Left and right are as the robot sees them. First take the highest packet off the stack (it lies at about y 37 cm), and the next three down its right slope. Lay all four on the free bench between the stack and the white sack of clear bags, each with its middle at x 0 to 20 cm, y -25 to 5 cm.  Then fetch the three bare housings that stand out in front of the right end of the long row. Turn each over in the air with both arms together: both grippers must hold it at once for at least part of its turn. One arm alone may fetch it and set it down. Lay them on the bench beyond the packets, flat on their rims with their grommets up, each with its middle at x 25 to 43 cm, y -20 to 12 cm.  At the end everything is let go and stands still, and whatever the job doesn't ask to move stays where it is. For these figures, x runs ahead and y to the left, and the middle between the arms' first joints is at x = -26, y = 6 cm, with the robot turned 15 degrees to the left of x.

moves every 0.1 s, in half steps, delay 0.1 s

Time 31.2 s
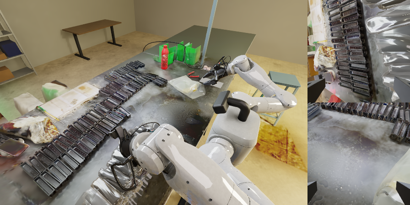C540 R593649486422559520524499597089e688641417 L469625336447572545543569442090e565597260

L530524581440566516500e450438542
L533532575445566512500e448444543
L539538568448566509500e449452544
L539542556450562507500e449460544
L536540547454556506500e450466542
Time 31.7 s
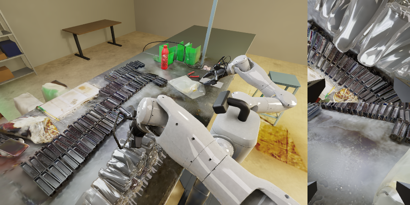C540 R593649486422559520524499597089e688641417 L479632354461586534488532406090e553584269

L536538539459552503500e453472538
L531534530465546502500e457478535
L524530523471540501500e464484530
L521524518476532500500e471488525
L514516513484522501500e478492518
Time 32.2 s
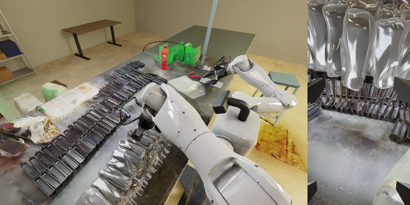C540 R593649486422559520524499597089e688641417 L487640361470593521451504413090e544579277

L507510505490514500500e488496510
L504504503496506499500e495498505
hold
hold
hold
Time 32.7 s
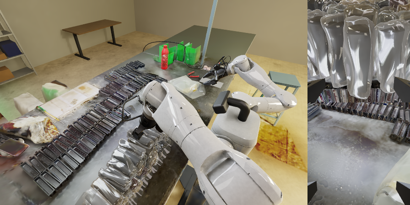C540 R593649486422559520524499597089e688641417 L488641362472594518446500416090e542578279

hold
L495510503500500500476
L493520505500500500476
L495528505500500500486
L497530508
L497530508e464518496
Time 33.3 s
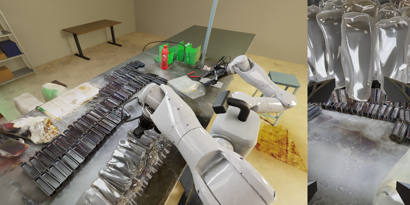C540 R593649486422559520524499597089e688641417 L486645363470594519446500416067e539580279

L497528506e462520495
L497530508
L495532505
L495528503
L497524504
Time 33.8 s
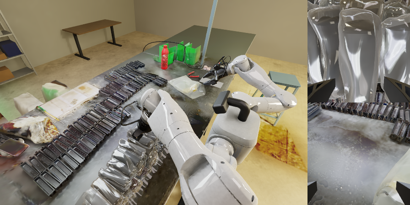C540 R593649486422559520524499597089e688641417 L484652365470594519446500416067e533582279

L497518504
L500514502
L500508500500502498460
L502504500500502498460e491508496
L502502500500500500460
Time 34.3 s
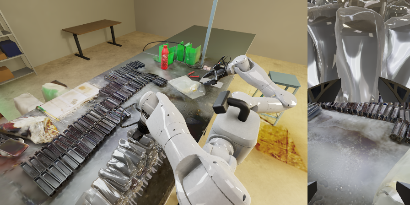C540 R593649486422559520524499597089e688641417 L483654365471594519445500416048e531583279

L500502500500500500460
L502502500500500500460
L502502500500500500460
L502490498
L502478498
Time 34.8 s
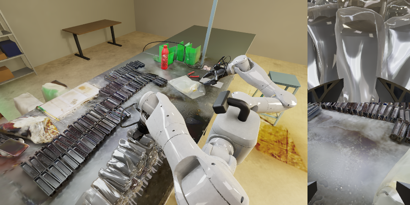C540 R593649486422559520524499597089e688641417 L484654365471594519445500416048e530583279

L498478500
L496476501
L498472500
L496478501
L496478501e496502499
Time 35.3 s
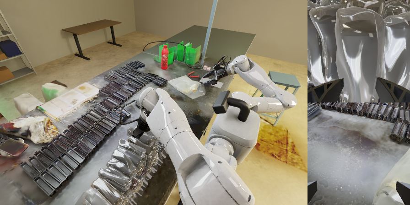C540 R593649486422559520524499597089e688641417 L484649365471594519445500416048e532582279

L498472500e496502499
L500478502
L498478502
L498474500
L498478502
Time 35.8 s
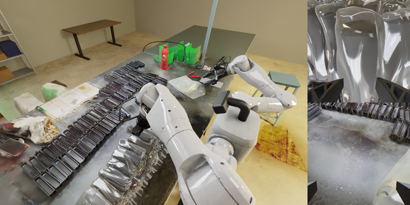C540 R593649486422559520524499597089e688641417 L484644365472594519445500416048e532582279

L498490502e494502499
L498496500e492506499
hold
hold
hold
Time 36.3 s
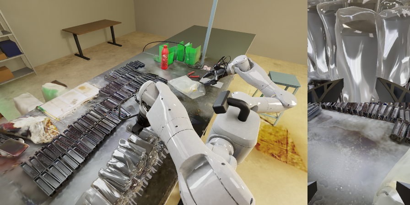C540 R593649486422559520524499597089e688641417 L484643365471594519445500416048e532581281

L497496504e501494506
L493494517497500506490e500484522
L487494536492502511490e498470546
L487494559487508516490e495458572
L491500584484512520490e493452596
L504514613484520522490e489454618
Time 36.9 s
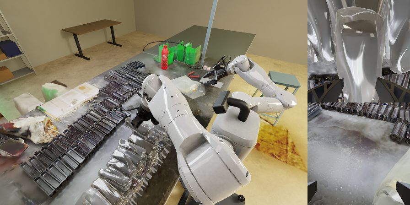C540 R593649486422559520524499597089e688641417 L481640377462591514443489419048e532575294

L526534641484528522490e487464640
L556558666485538518490e484478658
L593586681486546510490e484496670
L634614682487552502490e487518674
L676634674489556494490e494538672
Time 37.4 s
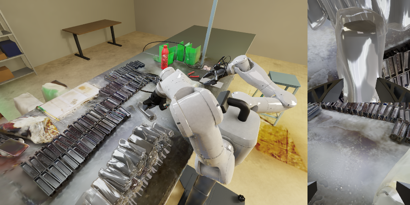C540 R593649486422559520524499597089e688641417 L498655419455587521422473444048e530572329

L713644652493558484490e501554663
L736640622496558477490e508566646
L747626587497552473490e514570626
L738604555497544471490e520570605
L710578530499538473490e522562581
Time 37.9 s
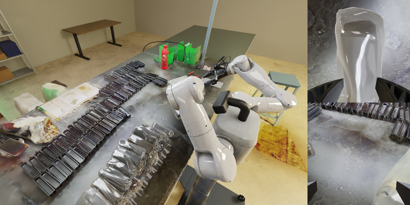C540 R593649486422559520524499597089e688641417 L555685448485593534402490486048e531584362

L660552512498528477490e518548556
L597528503499516486490e512530533
L538510503501506496490e504514513
L510502502
hold
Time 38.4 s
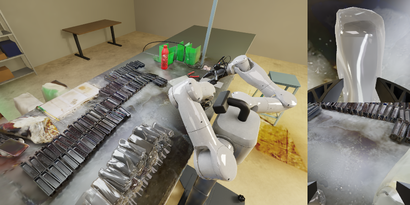C540 R593649486422559520524499597089e688641417 L577692450500594534400500499047e534592372

hold
hold
L500512500
L500522500
L498520498
L498518498
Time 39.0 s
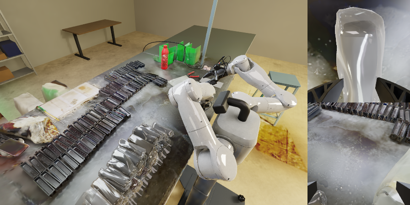C540 R593649486422559520524499597089e688641417 L577695450499594535400500499047e534593373

L498520498
L498520498
L498516498e487518506
L498510498498500500518e487516504
L502504498498500498518
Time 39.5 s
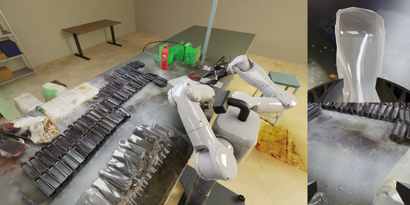C540 R593649486422559520524499597089e688641417 L577699450499594534400499499048e533595375

L500500500500500498516
hold
hold
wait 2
L498488498
L498476498
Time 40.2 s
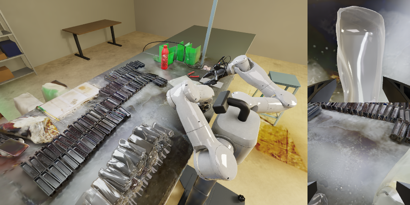C540 R593649486422559520524499597089e688641417 L577698450500594534400500500064e532596374

L500480500
L500480502
L500474500
L500478502
L500478502
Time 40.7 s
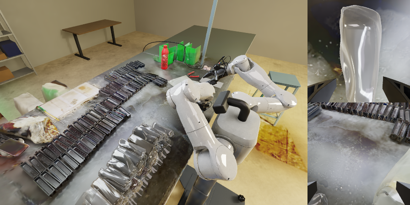C540 R593649486422559520524499597089e688641417 L577693450500594534400500500064e532594373

L498474500
L500480502
L499490504
hold
hold
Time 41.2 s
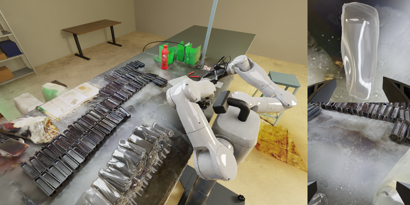C540 R593649486422559520524499597089e688641417 L577689450500594534400500499064e531591370

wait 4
L480496498499496504500e499494494
L430484494498488510500e492478476
L361466483498476520500e484458450
L299440464499462526500e480438421
L264412435501452529500e481426393
L251386403503444527500e486422365
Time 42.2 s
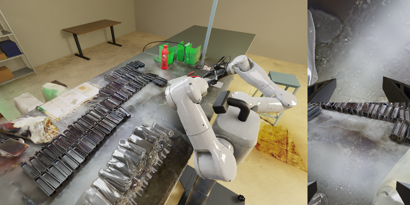C540 R593649486422559520524499597089e688641417 L541679442477593529404484476064e530582355

L264370366504438523500e496428343
L295368337508436514500e505442326
L337380318511440504500e512462317
L385404315513444494500e519486316
L431430327515452486500e520508329
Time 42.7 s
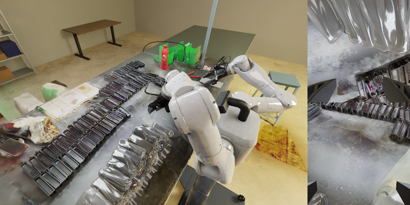C540 R593649486422559520524499597089e688641417 L495651401457589515432479430064e530571317

L468456350517462483500e520526343
L493478379518472479500e518538365
L510492408514482478500e513542393
L515498440511488484500e507538424
L512502468508494491500e504526454
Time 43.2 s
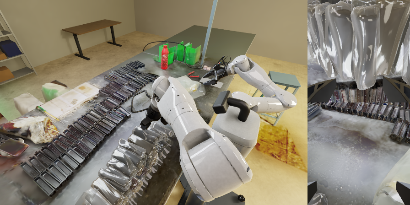C540 R593649486422559520524499597089e688641417 L493645373469594516448498415064e533576288

L506502487e502512480
L503502496
hold
hold
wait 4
L496512501500500500490
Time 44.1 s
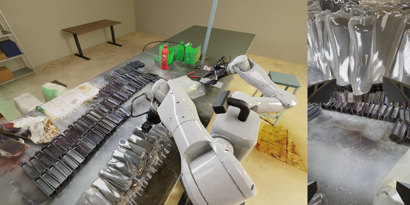C540 R593649486422559520524499597089e688641417 L494645372470594517448500414064e533579284

L493522503500500500490
L491528503500500498494
L491528504
L491528504
L493530505
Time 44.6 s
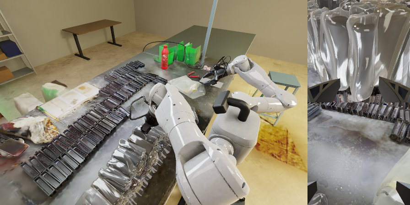C540 R593649486422559520524499597089e688641417 L492651373471594518448500414055e530580284

L493530503
L491530503
L493526505
L495524503
L496518501
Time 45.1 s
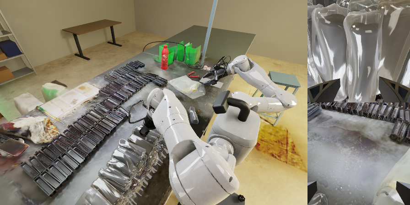C540 R593649486422559520524499597089e688641417 L490658374471594518448500414055e527580286

L496512501
L498506502500498500460
L498502500500498500460
L500502500498500500460
L500502500498500500464
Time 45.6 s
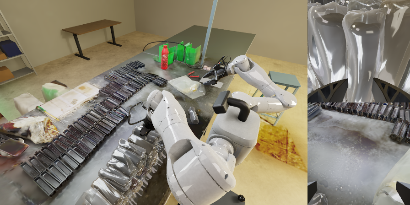C540 R593649486422559520524499597089e688641417 L490659374471594518449501414037e526581286

L500502500500500500464
L500502500500500500464
L500490498
L500478498
L498478502
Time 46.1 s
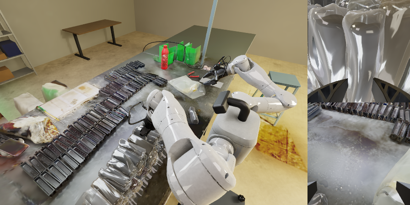C540 R593649486422559520524499597089e688641417 L490658374472594517449501414037e527580287

L493474503
L494468501
L494462501
L496462501
L496474501
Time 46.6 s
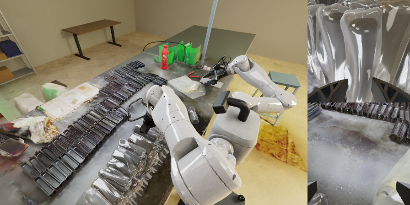C540 R593649486422559520524499597089e688641417 L490652374472595517449501414036e529579286

L495474503
L496468501
L496474501
L497488504
L500494502
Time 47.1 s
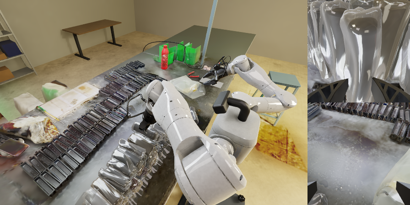C540 R593649486422559520524499597089e688641417 L490648374471594517449500414036e530578286

L500494502
L500494502
L500494502
L500496502
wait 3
L497500506500502502490e499496506
L491500525497506508490e497486528
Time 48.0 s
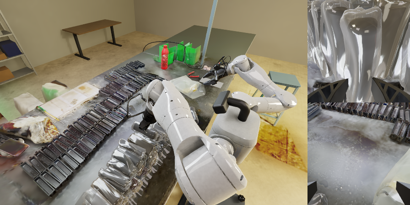C540 R593649486422559520524499597089e688641417 L489647374471594518449500414036e530577290

L487504552492512513490e491474559
L491514584489520516490e486468591
L502528614489528518490e479470616
L526548641487538516490e477478640
L562574665486550512490e473494660
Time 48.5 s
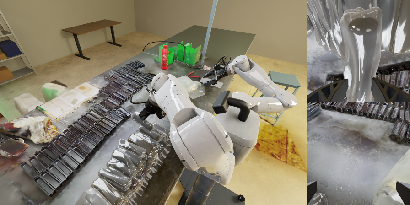C540 R593649486422559520524499597089e688641417 L489650398460590518433486427036e527573311

L602600677487558504490e475514672
L647622675491562496490e479534673
L685630657492564488490e487554664
L714628630493564481490e496566650
L720614598498556475490e504570627
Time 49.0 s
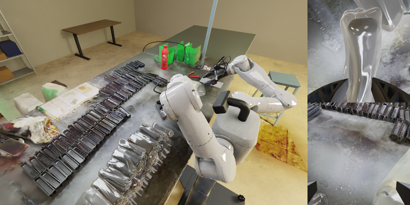C540 R593649486422559520524499597089e688641417 L527676440477592531405485473036e524579348

L705592567499548473490e508566601
L666566538498536477490e509554573
L604538519499520486490e506536544
L544516506501508494490e503516519
L509504504
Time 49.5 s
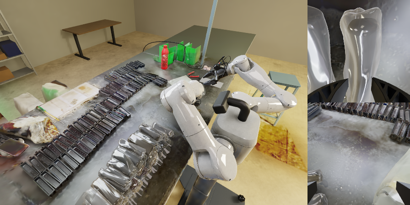C540 R593649486422559520524499597089e688641417 L561690449500594534400500499036e525590366

hold
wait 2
L500512500
L500524500
L499522496
L501520496
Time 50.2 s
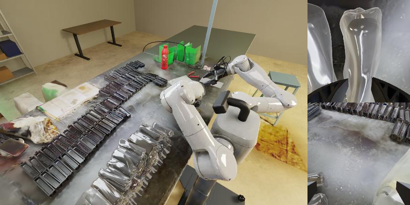C540 R593649486422559520524499597089e688641417 L561693450500594535400500499036e525592367

L500520500
L498520498
L498514498
L498508498498500500518e489512504
L500506498498500500518e491512503
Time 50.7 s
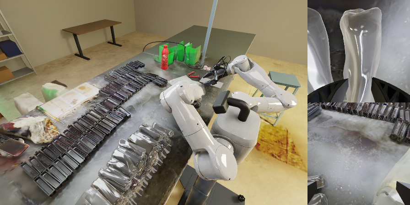C540 R593649486422559520524499597089e688641417 L561696450500594535400500499037e525593368

L500504498500500500516
hold
hold
hold
hold
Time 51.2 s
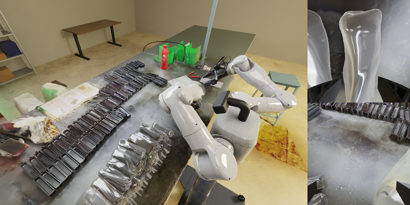C540 R593649486422559520524499597089e688641417 L561696449500594534400500499053e524594368

L498488500
L500476500
L500482500
L500480502
L498476500
L500480502
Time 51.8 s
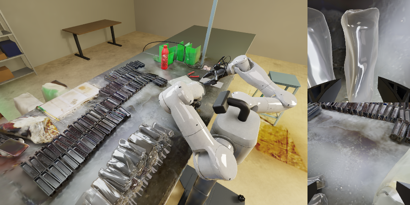C540 R593649486422559520524499597089e688641417 L561691449500594534400500500053e524592366

L498480502
L500474500
L499480504
L500492502
hold
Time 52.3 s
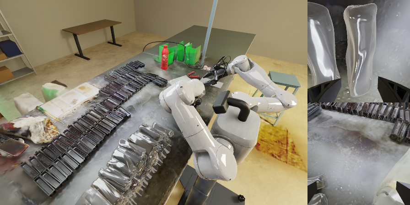C540 R593649486422559520524499597089e688641417 L561687450500594535400500500053e524590364

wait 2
L485496495498496502500e499494494
L442482485499486508500e494480475
L383460471499474514500e489462447
L339438447501462518500e487446416
L313416420502450521500e490438388
